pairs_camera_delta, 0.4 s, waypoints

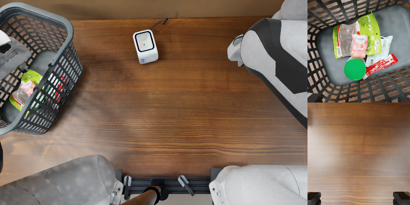R 295 -112 627, 0 32 95, 100 1 0, 78. L -454 -77 714, 10 39 92, 69 -69 22, 78. Camera 902, -2 -32 -95

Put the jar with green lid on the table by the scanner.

L: position x=+0 y=+60 z=+134 rotation rx=-9.5 ry=+11.7 rz=+9.2
